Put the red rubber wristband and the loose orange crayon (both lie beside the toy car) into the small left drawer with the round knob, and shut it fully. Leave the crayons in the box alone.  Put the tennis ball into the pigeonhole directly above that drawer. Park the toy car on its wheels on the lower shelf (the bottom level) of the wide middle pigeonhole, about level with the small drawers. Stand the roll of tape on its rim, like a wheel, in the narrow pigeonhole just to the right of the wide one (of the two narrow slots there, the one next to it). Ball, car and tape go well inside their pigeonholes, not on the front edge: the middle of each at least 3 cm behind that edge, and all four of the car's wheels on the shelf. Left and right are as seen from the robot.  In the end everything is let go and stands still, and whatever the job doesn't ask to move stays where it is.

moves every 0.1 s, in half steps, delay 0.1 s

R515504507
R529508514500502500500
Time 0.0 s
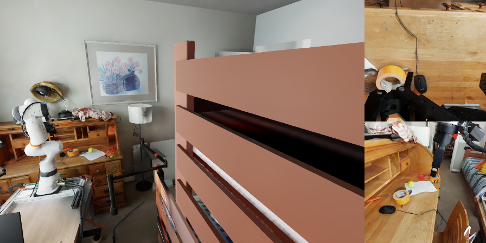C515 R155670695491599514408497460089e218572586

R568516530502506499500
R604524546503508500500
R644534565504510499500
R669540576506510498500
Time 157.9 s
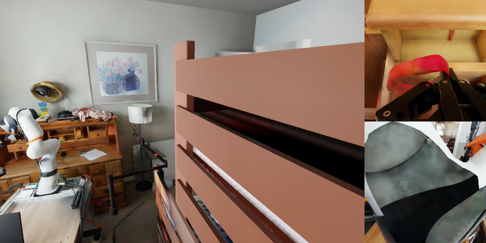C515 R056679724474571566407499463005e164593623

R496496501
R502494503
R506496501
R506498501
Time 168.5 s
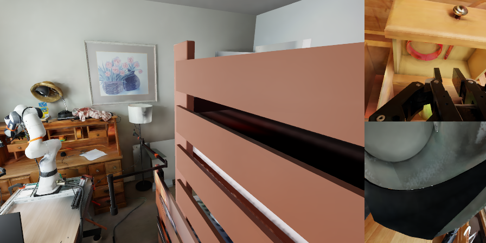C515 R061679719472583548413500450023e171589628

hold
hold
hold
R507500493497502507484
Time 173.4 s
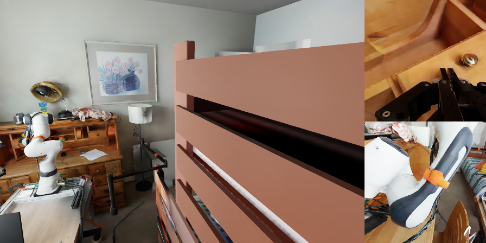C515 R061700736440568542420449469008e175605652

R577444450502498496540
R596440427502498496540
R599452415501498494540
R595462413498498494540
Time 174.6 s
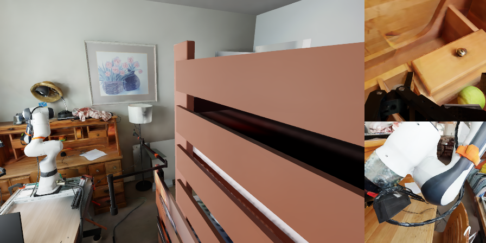C515 R077689726440568542420450467089e186589643

R518496480
R514496485
R509496491
R503498498
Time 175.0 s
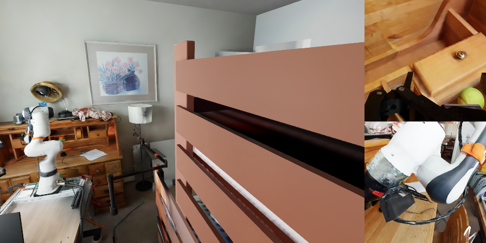C515 R079688723441569542420450467089e187588641

hold
R498502504
R496502505
R496502505
R496502505
R496502505
R496502505
R496502505
R496502505
R495502503
R495502503
R495502503
R495502503
R495502503
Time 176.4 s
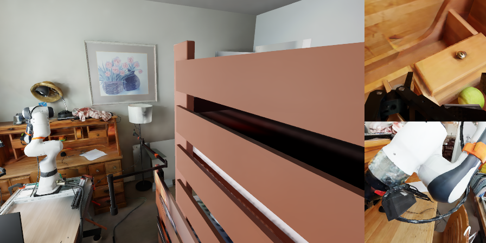C515 R080688723441569542419450468089e188587640

R497500502
hold
hold
hold
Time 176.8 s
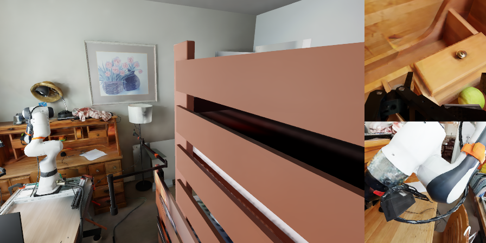C515 R080688723441569542420450468089e187588641

hold
hold
hold
hold
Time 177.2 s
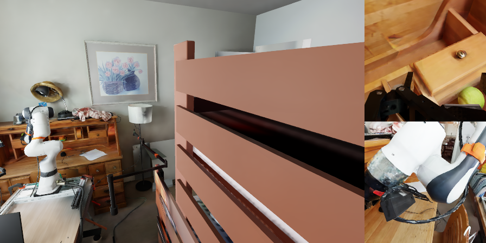C515 R080688723441569542420450468089e187588641

hold
hold
hold
hold
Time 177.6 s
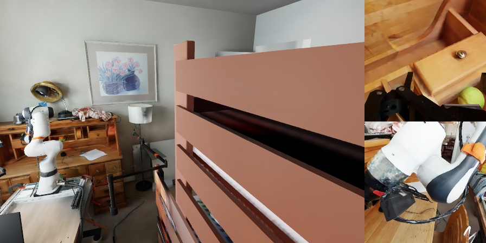C515 R080688723441569542420450468089e187588641

hold
hold
hold
hold
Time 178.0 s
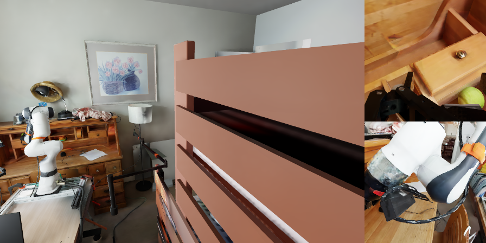C515 R080688723441569542420450468089e187588641

done
